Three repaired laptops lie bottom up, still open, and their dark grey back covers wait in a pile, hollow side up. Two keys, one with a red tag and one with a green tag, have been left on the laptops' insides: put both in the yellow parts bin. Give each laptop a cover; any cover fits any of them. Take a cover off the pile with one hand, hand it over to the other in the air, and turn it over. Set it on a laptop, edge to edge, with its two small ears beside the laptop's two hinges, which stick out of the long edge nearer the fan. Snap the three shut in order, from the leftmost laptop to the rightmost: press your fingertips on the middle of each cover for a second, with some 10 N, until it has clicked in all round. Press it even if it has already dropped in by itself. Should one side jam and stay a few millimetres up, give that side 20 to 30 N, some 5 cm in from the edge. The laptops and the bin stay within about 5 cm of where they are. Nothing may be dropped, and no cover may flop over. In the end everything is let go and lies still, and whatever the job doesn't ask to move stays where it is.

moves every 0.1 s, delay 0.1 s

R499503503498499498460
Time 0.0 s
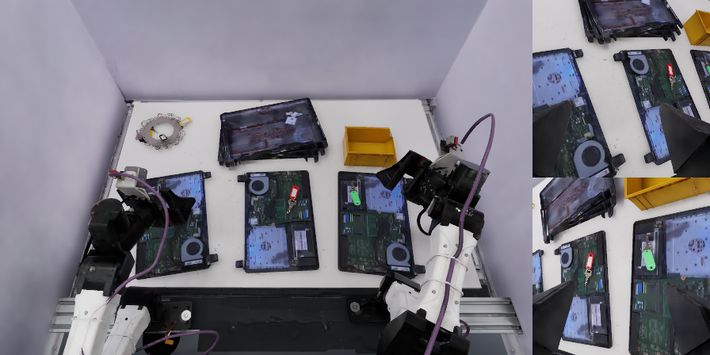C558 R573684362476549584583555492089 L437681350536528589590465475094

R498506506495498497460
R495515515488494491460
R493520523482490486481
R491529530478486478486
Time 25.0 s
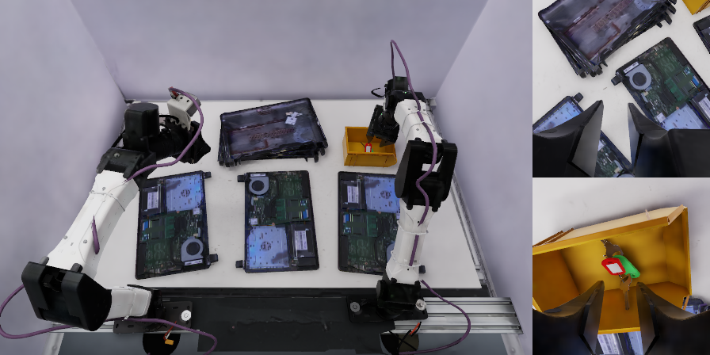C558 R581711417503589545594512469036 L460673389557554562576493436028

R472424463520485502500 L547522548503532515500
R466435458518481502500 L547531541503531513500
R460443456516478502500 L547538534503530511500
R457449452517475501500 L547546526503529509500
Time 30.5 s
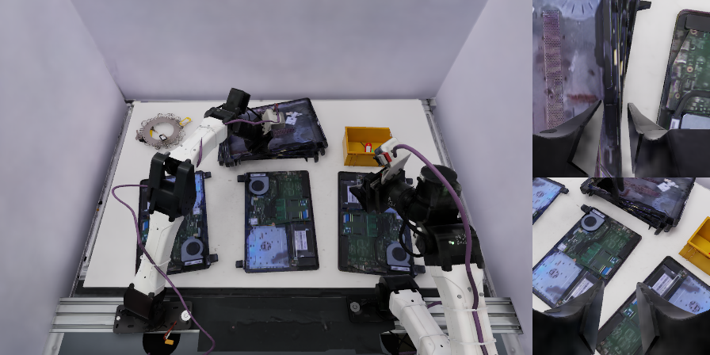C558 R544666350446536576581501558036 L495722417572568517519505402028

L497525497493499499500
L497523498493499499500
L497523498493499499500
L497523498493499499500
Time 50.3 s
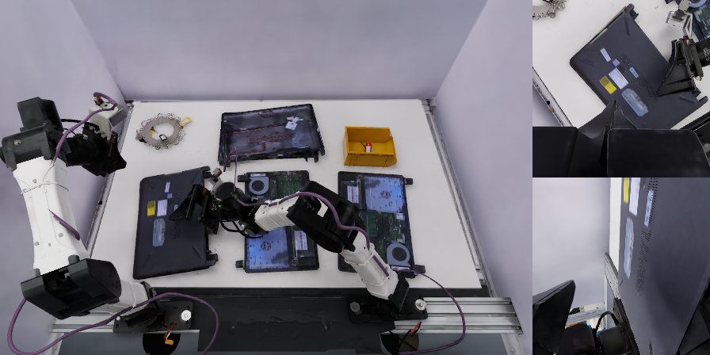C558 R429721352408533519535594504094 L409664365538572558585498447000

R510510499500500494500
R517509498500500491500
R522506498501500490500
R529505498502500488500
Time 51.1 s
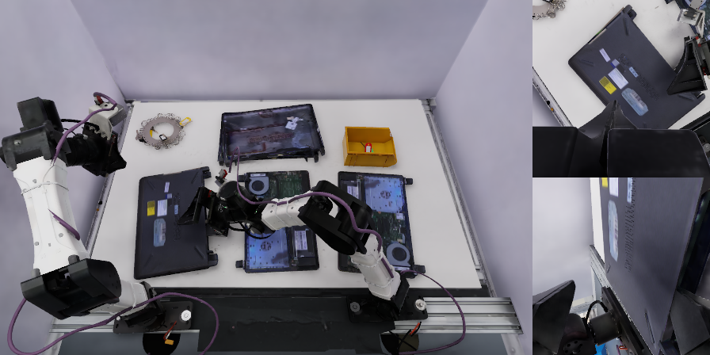C558 R439722349413546517547588504094 L409664365538572558585498447000

R534482501509497493500
R530463501516492494500
R529450503521488493500
R527461522528483489500
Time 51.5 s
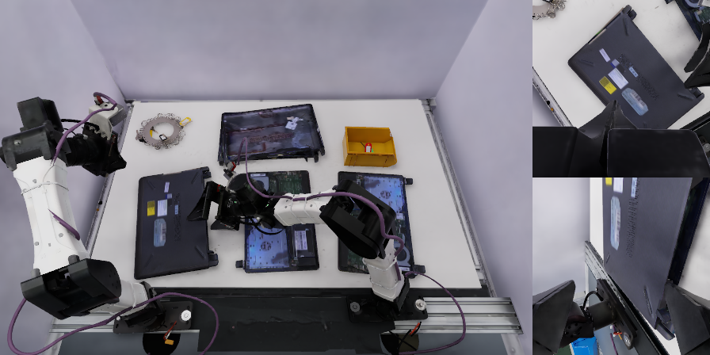C558 R447709351414547520550584520094 L409664365538572558585498447000

R523476540532478486500
R520495556535475483500
R522514560535472479500
R526533557533470476500 L502506501497499500500
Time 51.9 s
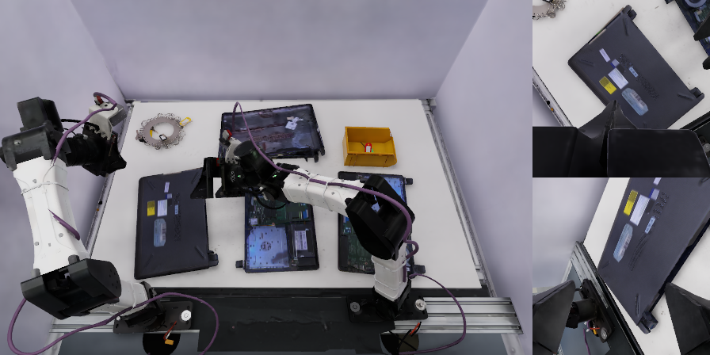C558 R451697371415547522551565557094 L409664365538572558585498447000

R531540554532467475500 L504512502495497501500
R538538553531465477500 L509530504486493501500
R541533554531464480500 L514545507479489501500
R545532552531462483500 L519561506473484503500
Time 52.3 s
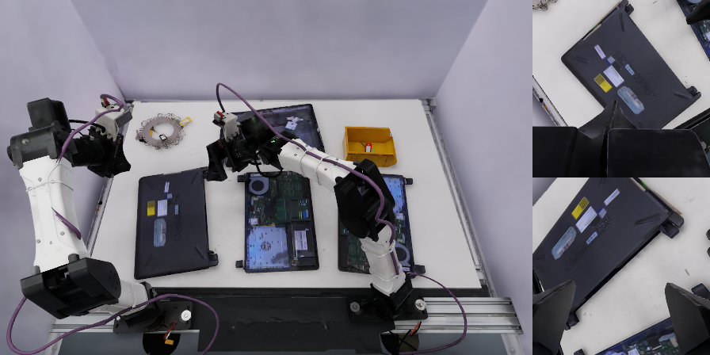C558 R460702392420557518542532585094 L414672365537578550586492450000

R548534550531461485500 L520575506469479506500
R551536545530460487500 L520583501470475511500
R552537543529459489500 L518582498473474515500
R545539533524463491500 L513573496480474517500
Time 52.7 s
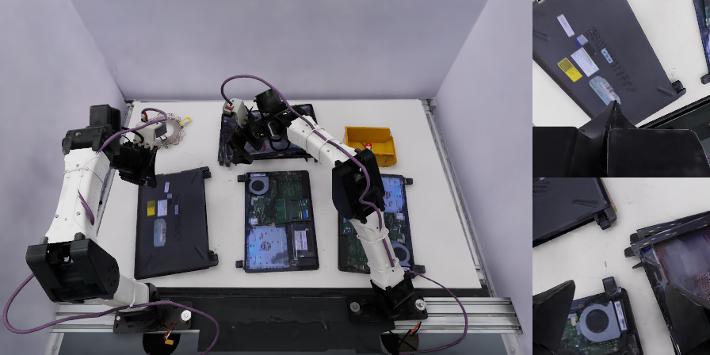C558 R473707409422561514518501598094 L423694363526592528592485465000

R537541524519467494500 L509564497485476518500
R522542505510476496500 L504547500491480516500
R510539494503483498500 L501533502495484513500
R500528487499488500500 L497518505498489509500
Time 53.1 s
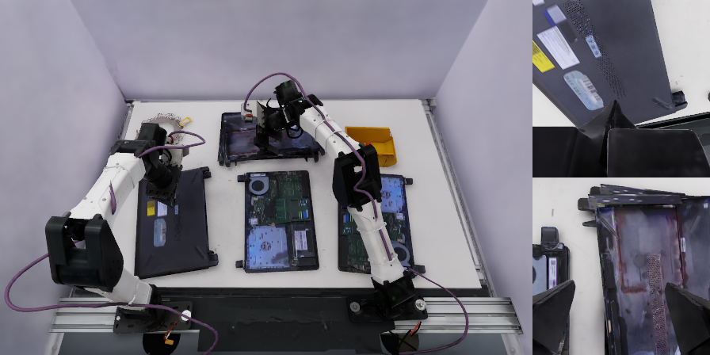C558 R484715418424564509496481598094 L427711360508598517598495483000

R497522486496492501500 L495509505500492506500
R497519487495494501500 L495506503499495505500
R498518487494495501500 L496506501499497504500
R498518488494495501500 L496506500498498504500
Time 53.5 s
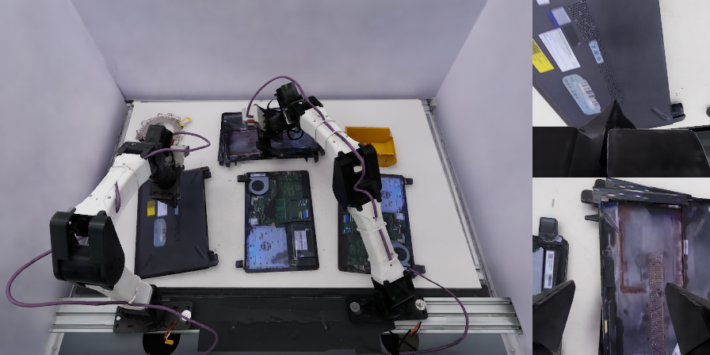C558 R484716418424564508493479598094 L427712361505598519599497487000

R498518488494496501500 L497506499498499503500
R498517489494497500500 L497505499498500503500
R500516491495498500500 L498503499
R499509495497499500500
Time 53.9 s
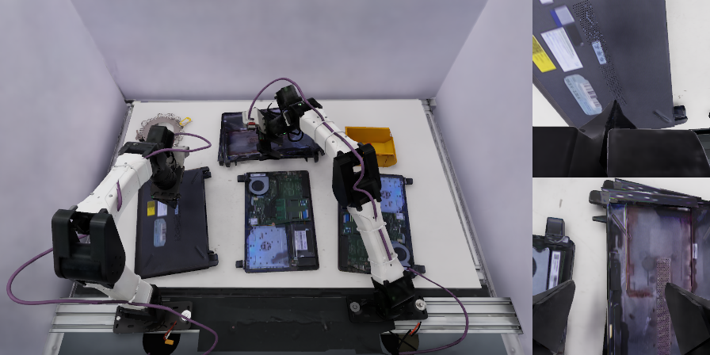C558 R483720415423564503490484598094 L426713361502598518599500488000

R500503496
R499498500
R500497500
R500497500
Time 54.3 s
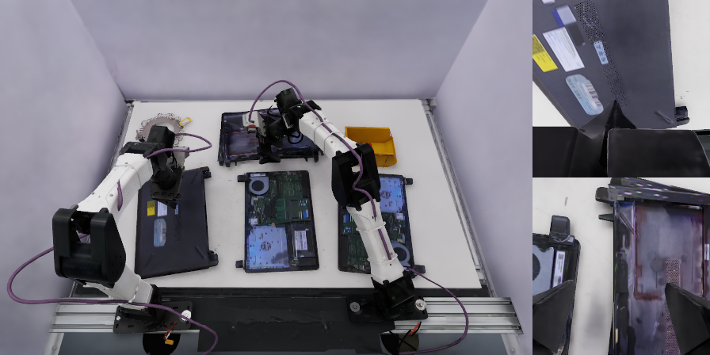C558 R483721415423564502490485598094 L426713361502598518599500488000

R500498500
R500498500
R500498500
R500497501
R500496501
R500496501
R499496501
R499496501 L500505499497500500500
R500496501 L500511500495500500500
R500496502 L501523500490500500500
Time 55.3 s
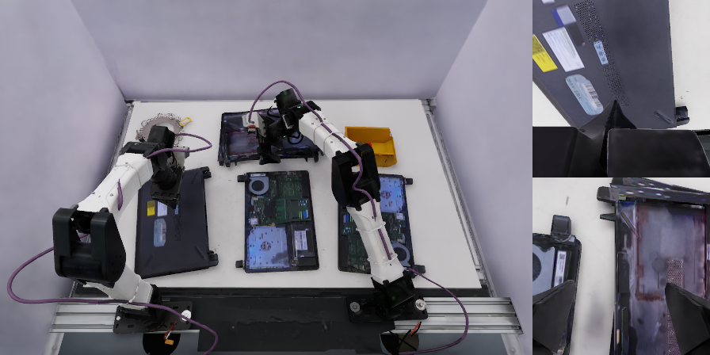C558 R483722414423564501489485598094 L426715361501599516599500488000

R500496502 L501532500487500501500
R500496502 L501532502488500501500
R500497502 L501527504491500501500
R500497502 L502516507497500500500
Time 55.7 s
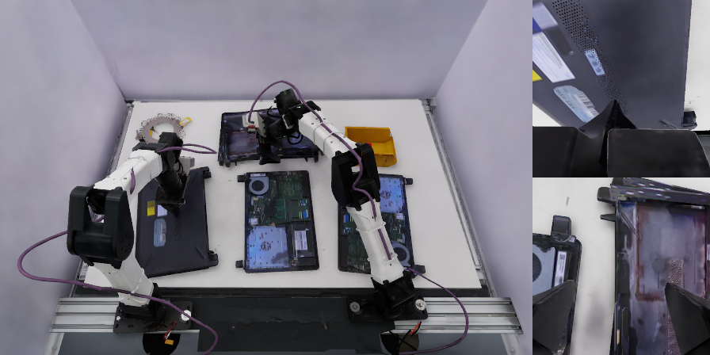C558 R483722414423564501489485598094 L426726358499600499599501488000

R500496502 L502509510
R500497502 L502505511504500499500
R500497502 L502505509504500499500
R500497502 L502506506
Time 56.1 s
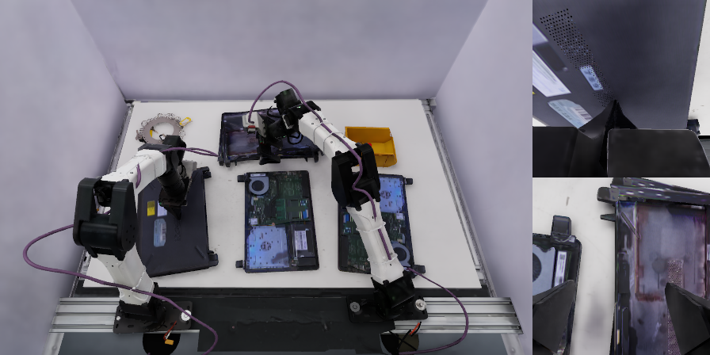C558 R483722414423564501489485598094 L426729360499600499599501488000

R500497502 L501507503
R500497502 L501511500499500500500
R500497502 L500514498498500500500
R500497502 L500514498
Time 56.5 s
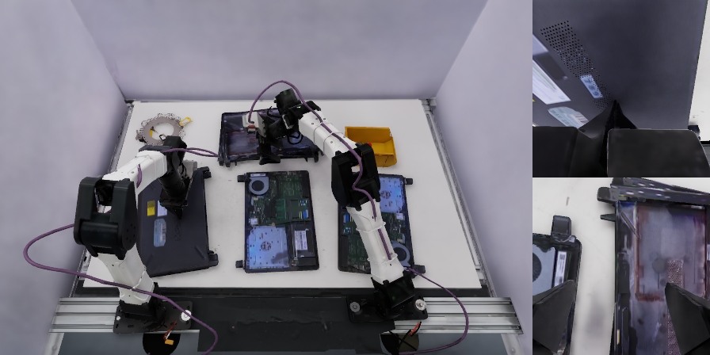C558 R483722414423564501489485598094 L426731360499600499599501488000

R500497502 L500514497498500500500
R500497502 L500515497
R500497502 L500500500500500500500
R500497501 L500500500500500500500
